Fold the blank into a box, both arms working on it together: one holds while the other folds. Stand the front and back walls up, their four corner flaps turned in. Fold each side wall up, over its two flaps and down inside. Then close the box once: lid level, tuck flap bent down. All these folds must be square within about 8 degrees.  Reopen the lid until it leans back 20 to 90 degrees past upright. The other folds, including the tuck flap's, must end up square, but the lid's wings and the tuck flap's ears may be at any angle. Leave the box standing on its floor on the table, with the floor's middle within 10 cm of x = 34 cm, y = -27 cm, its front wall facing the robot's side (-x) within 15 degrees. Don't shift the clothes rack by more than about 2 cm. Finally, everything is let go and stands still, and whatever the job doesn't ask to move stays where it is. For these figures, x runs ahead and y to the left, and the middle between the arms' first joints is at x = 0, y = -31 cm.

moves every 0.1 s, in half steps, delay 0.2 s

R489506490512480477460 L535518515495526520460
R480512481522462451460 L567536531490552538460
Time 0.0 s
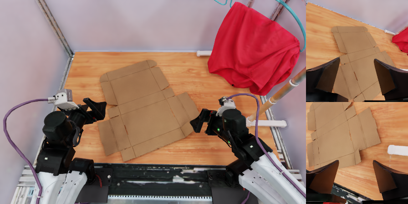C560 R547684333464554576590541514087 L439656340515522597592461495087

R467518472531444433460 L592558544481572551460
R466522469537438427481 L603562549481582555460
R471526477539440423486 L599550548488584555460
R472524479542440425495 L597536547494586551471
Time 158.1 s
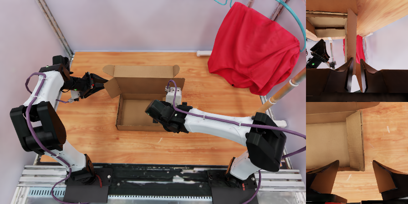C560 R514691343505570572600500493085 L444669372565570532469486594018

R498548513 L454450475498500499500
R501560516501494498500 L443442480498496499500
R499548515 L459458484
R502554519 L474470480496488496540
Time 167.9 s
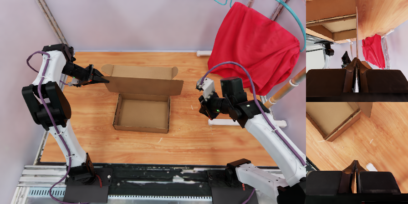C560 R546676343448571547567500574000 L444669375567573507508483598002

hold
hold
R503498504
R503498504
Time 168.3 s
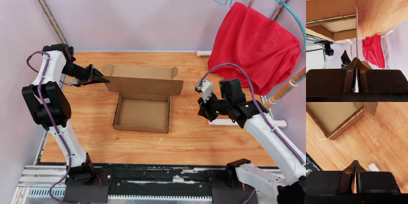C560 R545678342446572545565502576000 L444669375567573507508483598002

R503498504
R503498504
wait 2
L497504487515506501499
L496506476530512502499
L496508464543518504499
L493512461551522510499
L491514464556524513499
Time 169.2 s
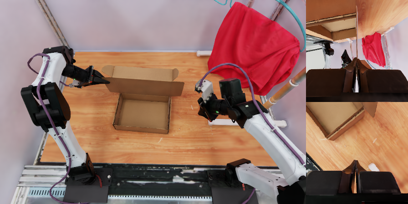C560 R545678342446572545565502576000 L445670373570571510508478597002

L488516467558526514499
L486520470560528519499
L485520472561528522499
L485522472560528523499
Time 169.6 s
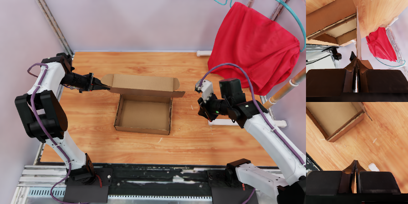C560 R545678342446572545565502576000 L445671367570569518518458589002

L485524472562528524499
L485526477561526526499
L484528478562524529499
L485530481561524531499
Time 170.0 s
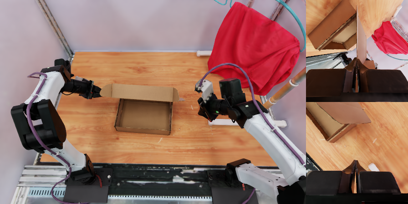C560 R545678342446572545565502576000 L445674361569568526530440574002

L486530484563522531499
L485532486562520533499
L483534489563516534499
L483534494561514535499
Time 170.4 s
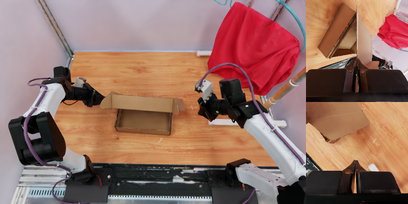C560 R545678342446571545565501576000 L446678356567565536543427554002

L482532500557510533499
L480526508549508531499
L480522512542504528499
L479518514536502527499
